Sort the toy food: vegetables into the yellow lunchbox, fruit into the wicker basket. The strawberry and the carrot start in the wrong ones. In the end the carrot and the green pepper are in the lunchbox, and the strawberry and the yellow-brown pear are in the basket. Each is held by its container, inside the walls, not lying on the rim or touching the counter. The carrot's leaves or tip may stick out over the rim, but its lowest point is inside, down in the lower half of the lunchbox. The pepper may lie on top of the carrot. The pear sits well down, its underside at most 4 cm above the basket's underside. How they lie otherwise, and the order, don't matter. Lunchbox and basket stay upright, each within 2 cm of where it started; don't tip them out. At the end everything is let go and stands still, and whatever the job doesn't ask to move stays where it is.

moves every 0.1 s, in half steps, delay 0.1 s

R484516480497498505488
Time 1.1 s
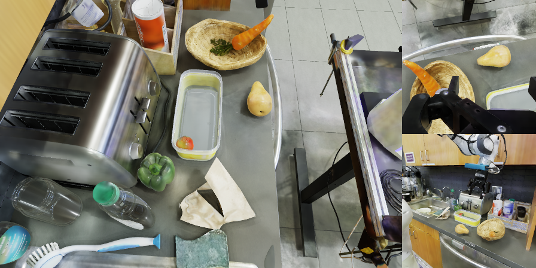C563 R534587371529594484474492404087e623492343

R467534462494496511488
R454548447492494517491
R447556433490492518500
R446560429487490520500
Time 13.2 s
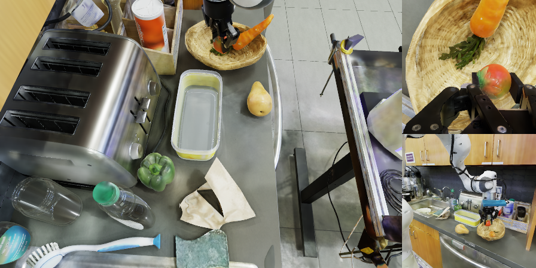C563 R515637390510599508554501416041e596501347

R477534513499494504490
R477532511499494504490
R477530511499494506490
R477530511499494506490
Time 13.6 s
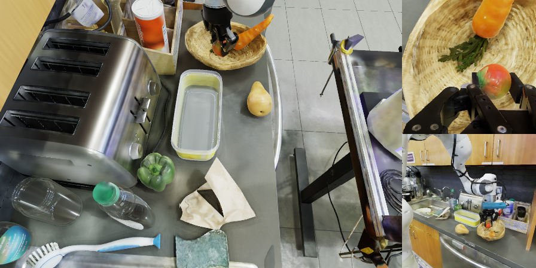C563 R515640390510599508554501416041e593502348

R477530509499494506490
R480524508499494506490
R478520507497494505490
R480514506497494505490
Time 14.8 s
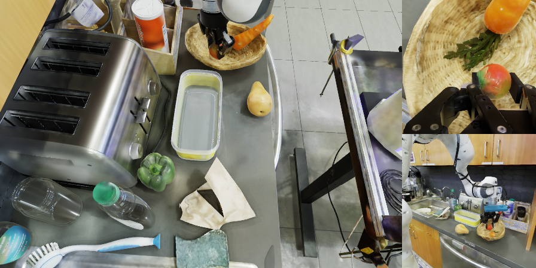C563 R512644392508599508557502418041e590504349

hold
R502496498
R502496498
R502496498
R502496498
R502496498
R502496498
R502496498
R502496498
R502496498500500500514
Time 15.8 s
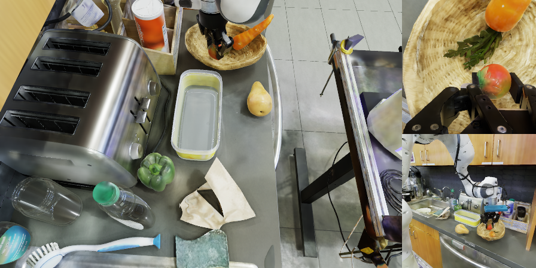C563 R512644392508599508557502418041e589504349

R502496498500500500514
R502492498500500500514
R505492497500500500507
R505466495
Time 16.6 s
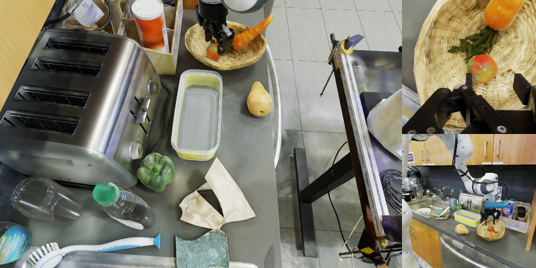C563 R511637391507599508557503418055e594502348

R559456509539508480500
R567474511543508481509
R565484510541508482509
R559488513536508485506
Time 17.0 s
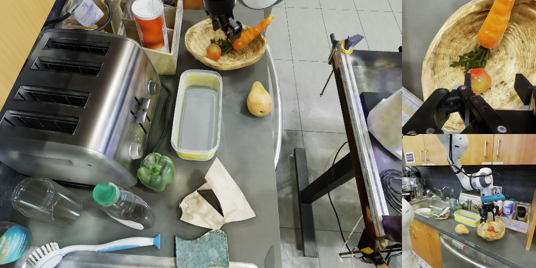C563 R518630392515596523555511418061e599499346

R542490513527506489500
R536488514523506491500
R530488515522504493500
R530488515522504493500
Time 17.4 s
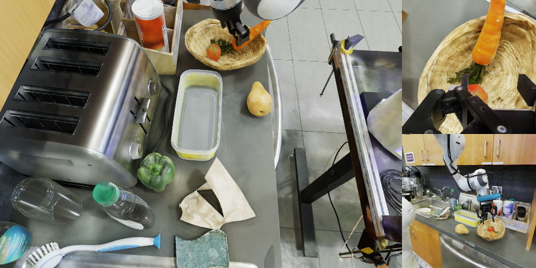C563 R523629393521592533554517418064e601498344

R528488512522504495500
R528490510520504494500
R528488512520504494500
R524490511520502494500
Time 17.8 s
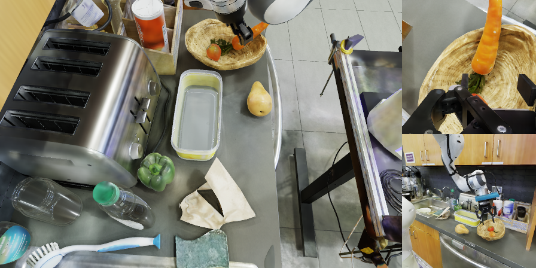C563 R527628394525589539554521418064e601498344

R518490510515502497500
R512492509513500499500
R508492508510500500500
R508492508510500500500
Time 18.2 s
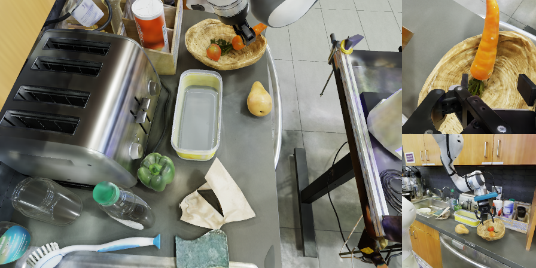C563 R528628394527587541554522419064e602497344

R508492508508502500500
R507494506506500499500
R503496503
hold
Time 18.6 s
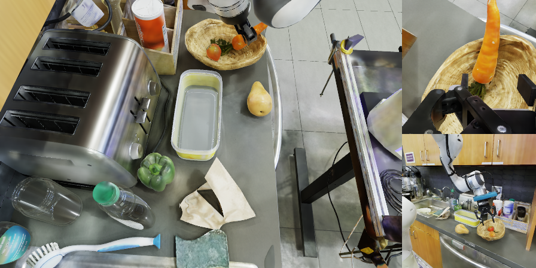C563 R529627395527586544554525419064e602497343

hold
hold
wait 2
R507526514
R514552528500498498500
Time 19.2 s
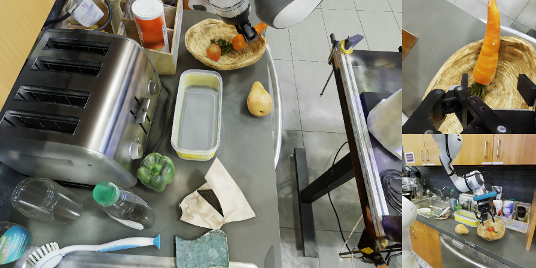C563 R529627395527585545554525419064e602497343

R514560532
R512580539
R509590543
R506584540
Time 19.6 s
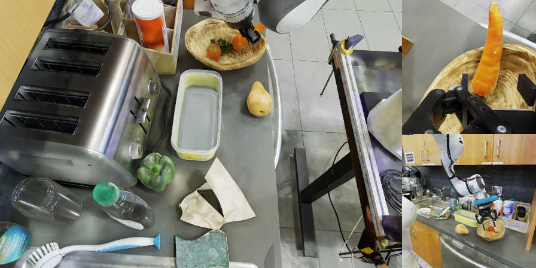C563 R533633399528584546555525420064e599498344

R502564529
R494542517
R488524510
R486514507
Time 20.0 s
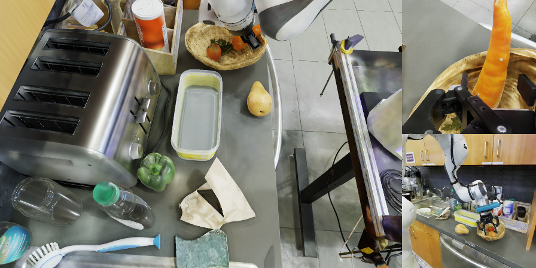C563 R535641402529584546555525420064e594501345

R486512507499498504460
R486512507499498504460
R489510506499500504460
R493510505500500502460
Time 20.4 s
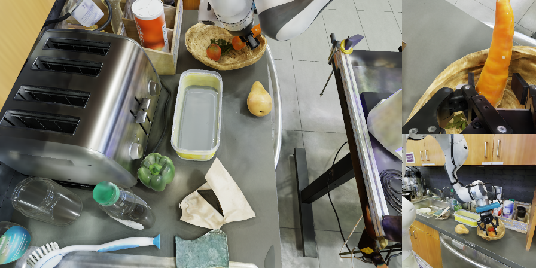C563 R534641403527585545555525420041e594501345

R493506503500500500460
R494506501500500500465
R496506499500500500466
R498506498500500500466
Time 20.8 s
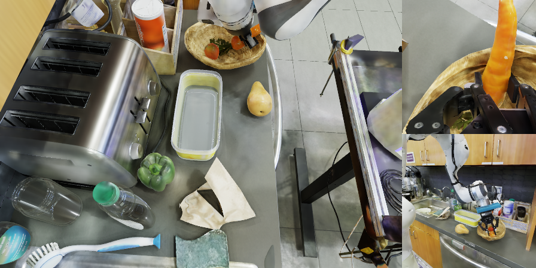C563 R534641404527585545554526420034e594501346

R498506498500500500466
R498506498
R500506498
R500506498
R500506498
R499488496
R499470494
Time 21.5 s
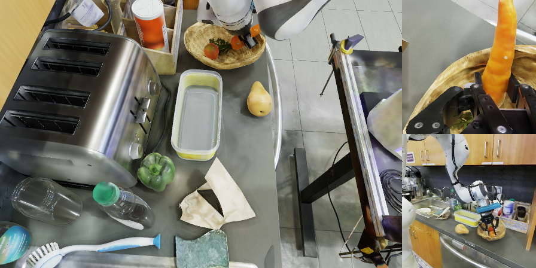C563 R533642404527585546554526420034e594501346

R500432490
R503394486
R510360484
R515342479
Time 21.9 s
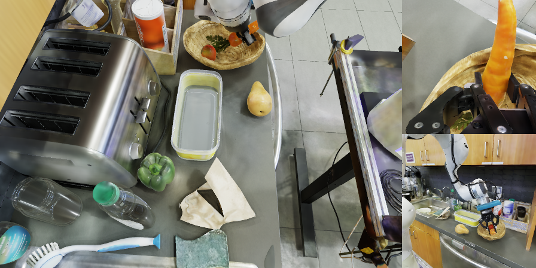C563 R531634404526584547554528421034e598499345

R520376476495500497490
R524418475491500496490
R526458475491500496490
R526482475491500494490
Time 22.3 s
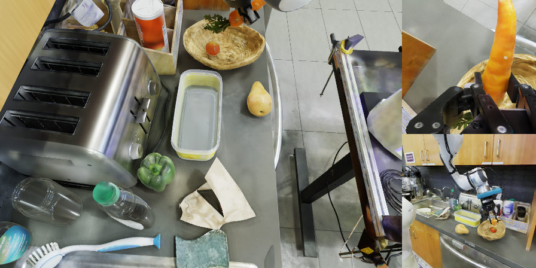C563 R530620404524584548554530421034e607496345

R526490477491500494490
R526490477491500494490
R521486480493500494490
R515486487
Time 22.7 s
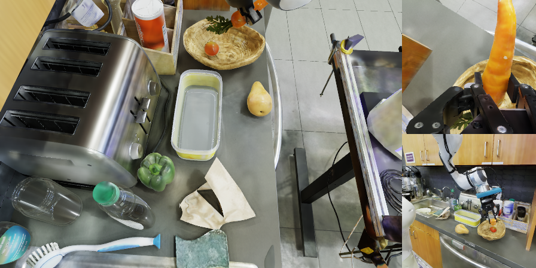C563 R532620402526584547554527420034e608495344

R510490494
R504494499
hold
R499502504
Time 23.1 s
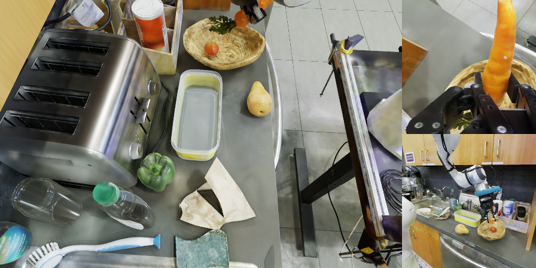C563 R533618401527585545555525420034e610495344

R498504502
R498504502
R496504501
R496504501
R495504503
R495504503
R495502503
R495502503
R495502503
R495500503
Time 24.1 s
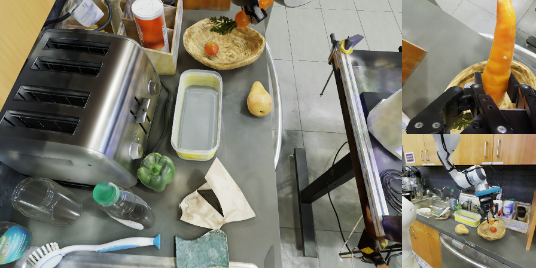C563 R534619401528585545555525420034e610495344

R495500503
R495500503
R496500501
hold
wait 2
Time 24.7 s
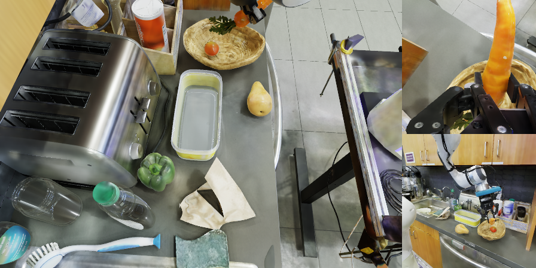C563 R533619401527585545555525420034e610495344

hold
R495496476500514508490
R490492451499530516490
R485488429497542522490
R483482417497548524490
R488478413499550524490
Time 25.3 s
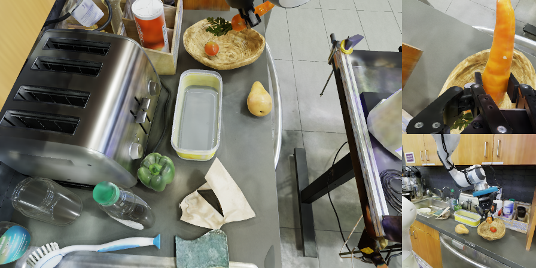C563 R531619395526588541541528413034e610495344

R492474414499552522490
R494474415499552522490
R492476416497552522490
R489478418497552522490
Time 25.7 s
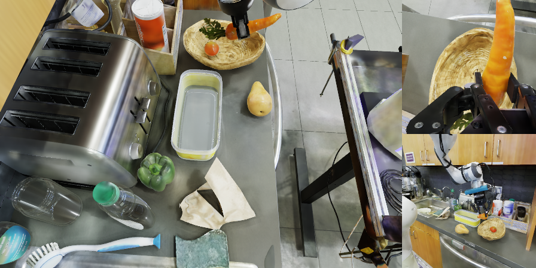C563 R527617383524591533514530406034e611494342

R487480419497552522490
R485484421497552522490
R480486422497552522490
R475490425497552522490
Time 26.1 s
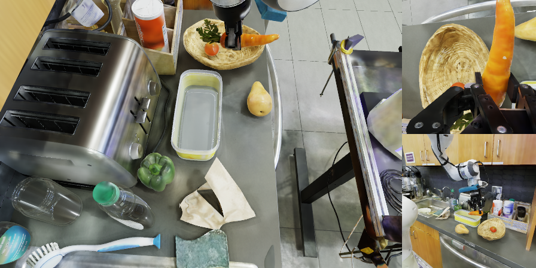C563 R523616370520595525483529406034e612494341

R469494426497552524490
R464498429498552526490
R462502430498552526490
R458506429497552524490
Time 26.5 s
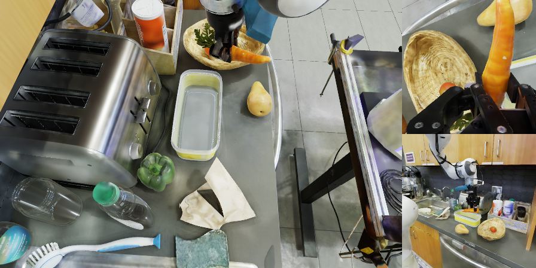C563 R517616360514597520456524414034e612494340

R458510431497552524490
R453514432497552524490
R451516434497552524490
R449518434497552524490
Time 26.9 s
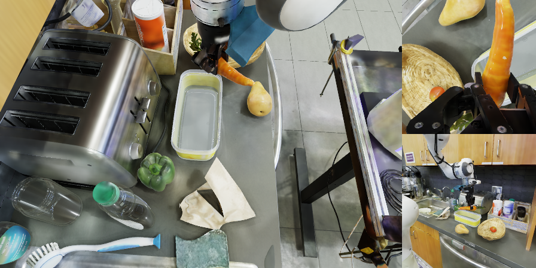C563 R511616352506598516435516426034e611494339

R449518434497552524490
R452524438497552524490
R457528444495552521490
R465552453497538516490
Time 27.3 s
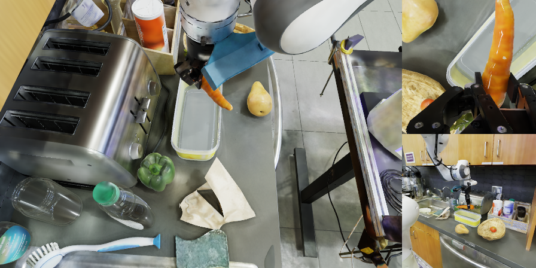C563 R502619342496599514415504448034e607495337

R473574463498526510490
R483568476499514504490
R493574486500506502490
R497570493
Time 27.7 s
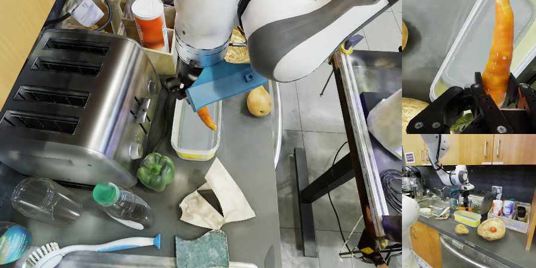C563 R499629337494599513410500457034e600498335

R499566496
R502556498
R504548501
R506538501
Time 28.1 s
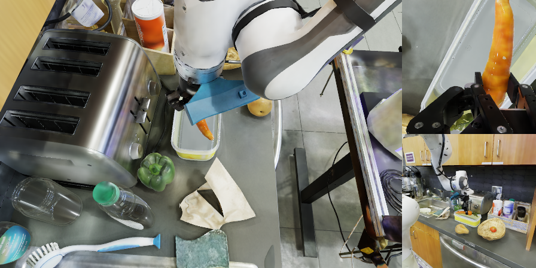C563 R498637337493599513409499458034e595500334

R505532503
R505526503
R505524505
R505522505
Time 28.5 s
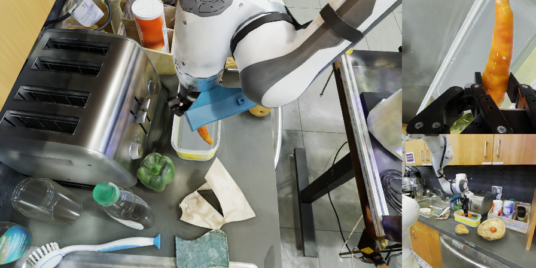C563 R498642336493599512409499458034e592502334

R505522505
R505522505
R505516505
R505510505
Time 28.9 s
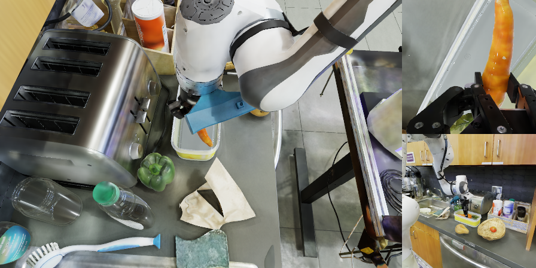C563 R498644336493599512409499458034e590503334

R505504505
R505502505
R505502505
R505502503
